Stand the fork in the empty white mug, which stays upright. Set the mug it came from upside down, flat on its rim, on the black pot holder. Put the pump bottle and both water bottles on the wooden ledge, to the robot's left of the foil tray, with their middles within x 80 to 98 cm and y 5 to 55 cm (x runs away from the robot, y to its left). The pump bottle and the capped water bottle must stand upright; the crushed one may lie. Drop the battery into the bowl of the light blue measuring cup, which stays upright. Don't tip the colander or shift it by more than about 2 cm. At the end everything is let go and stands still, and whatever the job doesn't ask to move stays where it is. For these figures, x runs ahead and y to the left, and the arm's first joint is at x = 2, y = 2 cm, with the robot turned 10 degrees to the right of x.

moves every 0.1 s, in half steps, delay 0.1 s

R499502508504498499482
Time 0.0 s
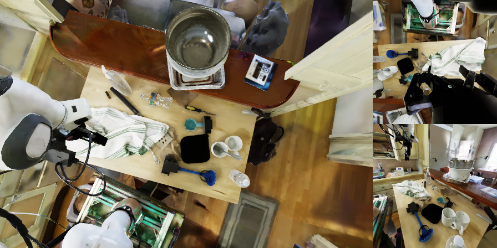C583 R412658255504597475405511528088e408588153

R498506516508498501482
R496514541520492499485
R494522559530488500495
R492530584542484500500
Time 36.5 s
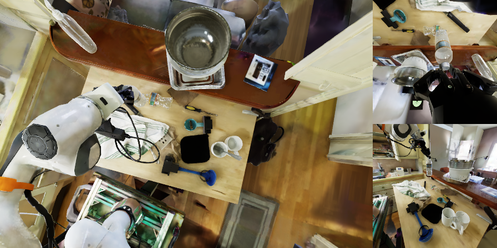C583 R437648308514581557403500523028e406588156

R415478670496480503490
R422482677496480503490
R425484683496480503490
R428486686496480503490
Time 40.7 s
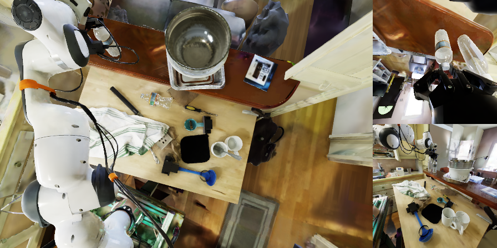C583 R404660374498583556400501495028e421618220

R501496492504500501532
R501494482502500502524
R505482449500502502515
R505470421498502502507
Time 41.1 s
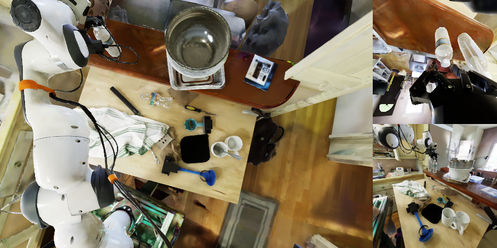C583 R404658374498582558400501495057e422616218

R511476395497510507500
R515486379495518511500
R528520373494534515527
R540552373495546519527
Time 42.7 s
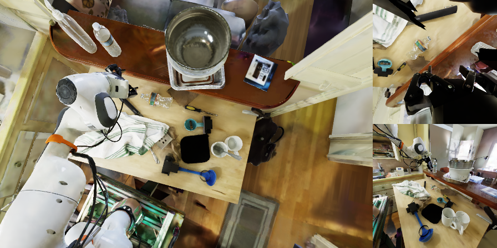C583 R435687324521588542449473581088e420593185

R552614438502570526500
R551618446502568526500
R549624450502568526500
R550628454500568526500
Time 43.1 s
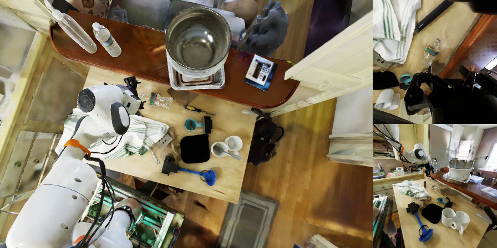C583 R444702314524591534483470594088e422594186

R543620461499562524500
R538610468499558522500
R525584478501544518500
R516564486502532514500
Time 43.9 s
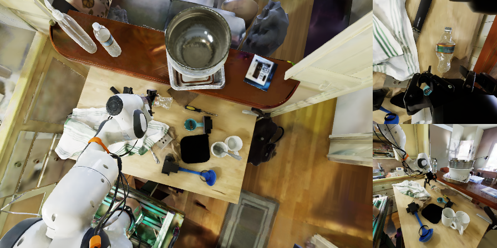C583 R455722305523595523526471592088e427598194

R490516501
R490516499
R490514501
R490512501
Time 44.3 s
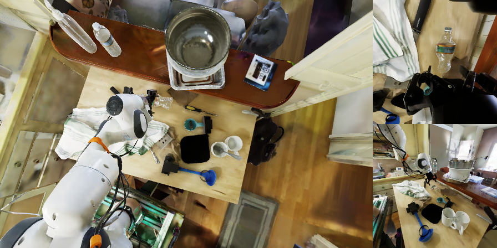C583 R455723305523595523527471592088e427598194

R492506501
R494502501
hold
hold
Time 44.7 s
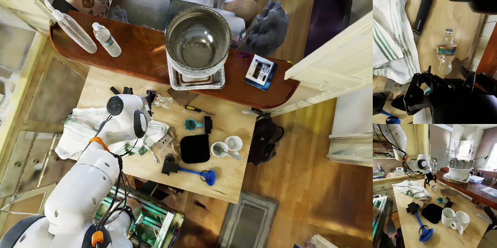C583 R454725305522595523528471592088e427598195

hold
hold
hold
hold
hold
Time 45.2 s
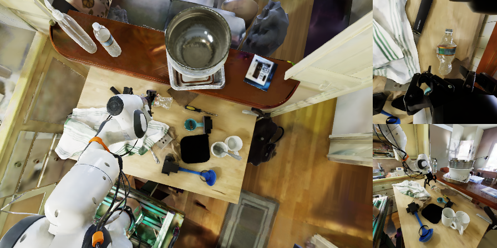C583 R454725305522595523528471592088e428599196

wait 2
R503502504
R503506506
R508518515500502500500
R512532525
R517548534498504500500
R522560541
R526564543
R526566541
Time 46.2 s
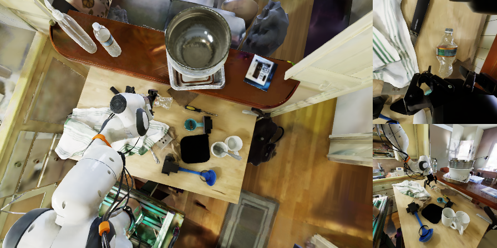C583 R455729307521595522530472591088e429601199

R525564535
R523562531
R520556529
R518552528
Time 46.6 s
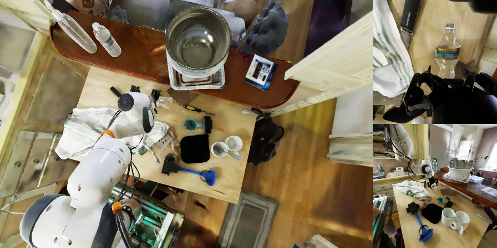C583 R457738310520596522531473591088e432606205

R514540524
R511530521
R511520519
R508512515
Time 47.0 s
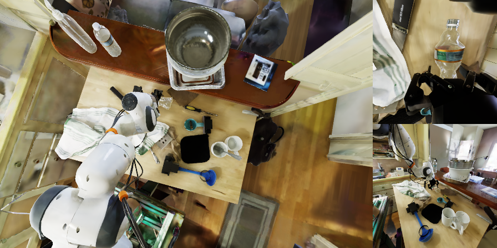C583 R458743312519596522531473591088e433609208

R508510513
R508508511
R508508511499498494460
R508508511499498494460
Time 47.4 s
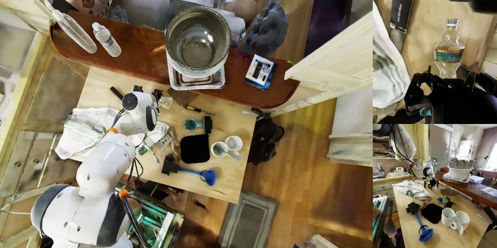C583 R458743312520596522531473591086e433609209

R505508509499498496460
R505508505498500498460
R502506502498500498460
R502508498498500500460
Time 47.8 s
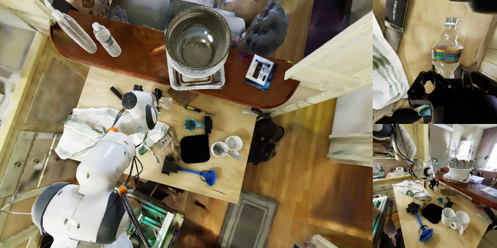C583 R459743314521595522530472591067e432610210

R501508496498500500460
R501506494
R501506494
R501506494
R501506494
R501506494
R501506494
R501506494
R501506494
R501506494
R501506494
R501506494
R501506494
R499496490
R494486485
R486458470
R477428455
R463392443498498500490
R452358434498494500490
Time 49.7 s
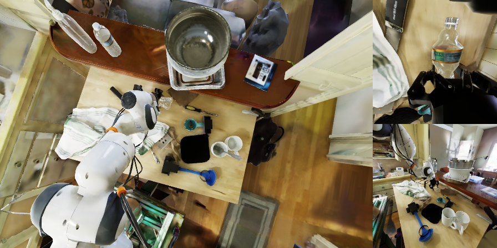C583 R459741314522595522530472591067e432609208

R441336442498486500490
R436326451496476503490
R432324474496462503490
R430328494496452503490
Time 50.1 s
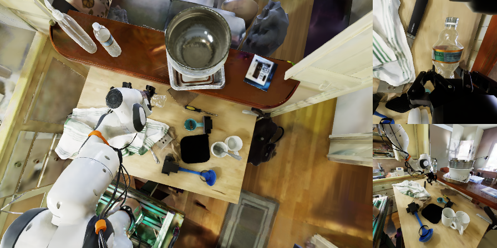C583 R450718312520595524521472594067e426599196

R435344524496446501490
R443360551496442501490
R456390587494438501490
R468414614494436503490
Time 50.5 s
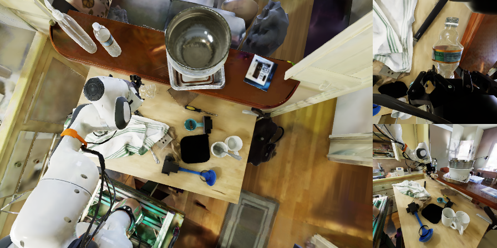C583 R442699317516595527499473596067e423595190

R483448646495436505490
R490474671495436505490
R497492690495436507490
R498498694495438509490
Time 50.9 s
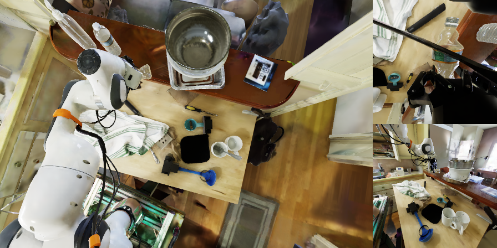C583 R440691335510596528469476592067e426602200

R498496652497454508490
R500488643503460510490
R501478633505462507490
R494496598503468506490
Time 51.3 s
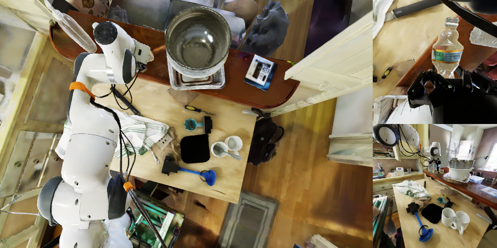C583 R441695355502597526450479584067e431619218

R492516574503478506490
R493526548505486505490
R494524527505490503490
R496512517505492503490
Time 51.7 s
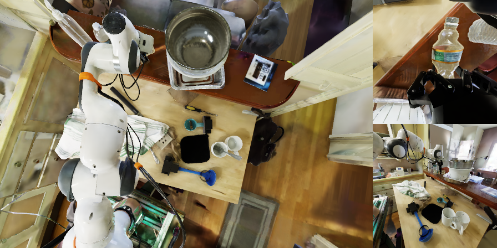C583 R440703364498597525443478579067e432633227

R496500513504492501490
R494496511504492501490
R493498509504492501490
R493498509504494501490
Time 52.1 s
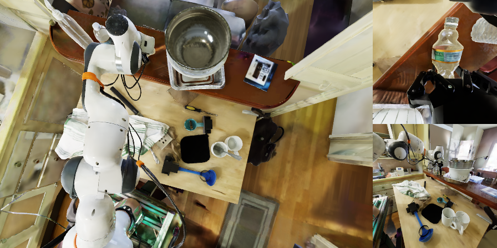C583 R440703365498597525443478579067e432634228

R493498509504494501490
R493498509504494501490
R493498509504494501490
R493498509504494501490
R493498509504494501490
R493498509504494501490
R493498509504494501490
R493498509504494501521
R493496509504494501521
R495484505504494501521
R496468501504494501514
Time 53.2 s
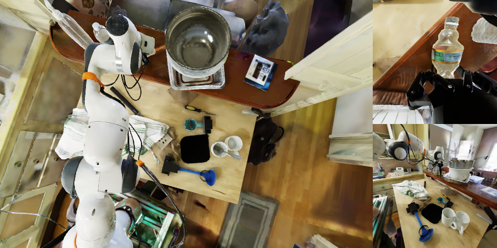C583 R440704365498597525443478579077e432635228

R498428486504494501506
R500392472504496501500
R503374439503500504461
R504370402499506506461
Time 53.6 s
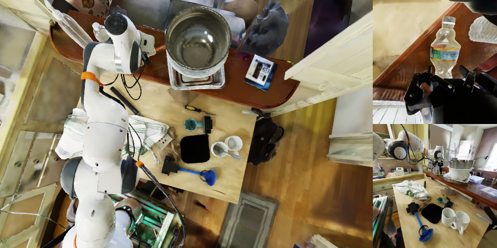C583 R441697366498596528442476578085e432630225

R505390352493514509463
R503408314490520512473
R506426287488526512483
R508438273487530510492
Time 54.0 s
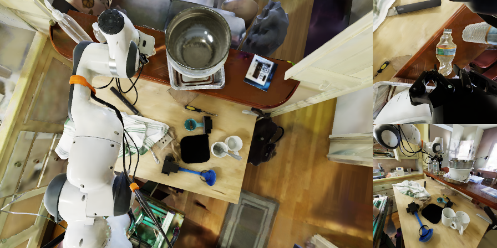C583 R444685353496596527448476582052e433617216

R520452273489532510500
R530462277491534509500
R555476292493534509500
R575484305493534509500
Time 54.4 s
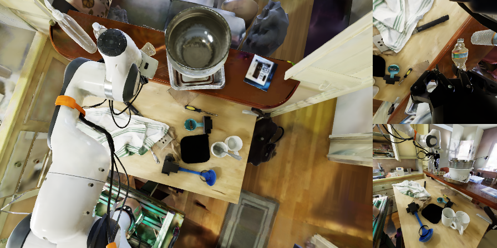C583 R450678324495598520463480591048e430599195

R598496326495534509500
R613502342495534509500
R623508355495532509500
R626510365495530511500
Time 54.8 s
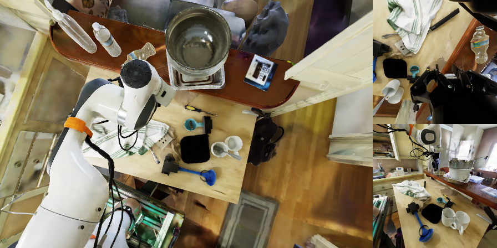C583 R469679303496599516481483597048e428593183

R625510371496528513500
R621508373496528513500
R619506376496528513500
R618504378496528515500
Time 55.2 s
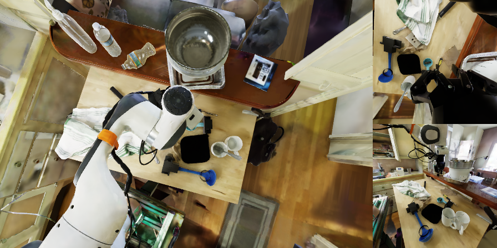C583 R490682288495599514495486599048e430592179

R616504382496528515500
R619506388496526515500
R622506395496526515500
R625506403498526516500
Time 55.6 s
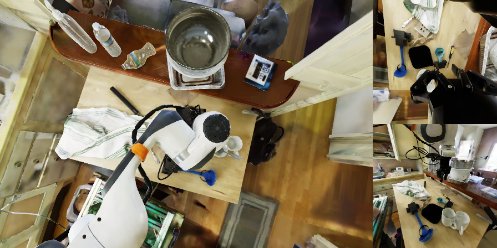C583 R511685269494599510512490599048e435593177

R630506408498528516500
R633506410498528516500
R637504414498528516500
R637504416498526516500
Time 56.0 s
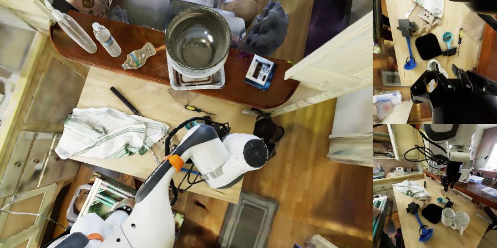C583 R532689253491599507528495596048e444596178

R629502425500524514500
R618500434500522514500
R589496457502516512500
R563490475503512510500
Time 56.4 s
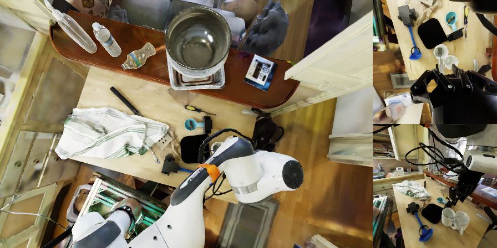C583 R554692237487599505542501591048e456603181

R532486495505506507500
R511480506507502507500
R497476510509500505500
R493474509509500505500
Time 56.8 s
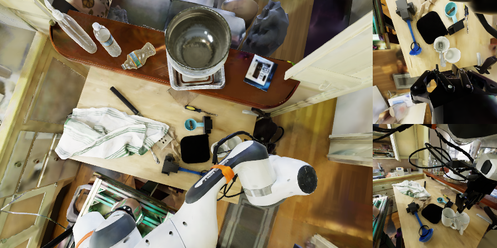C583 R559693235486599504544502590048e461607182

R491476507509502505500
R491478507507500505500
R492480503507500505500
R494486499
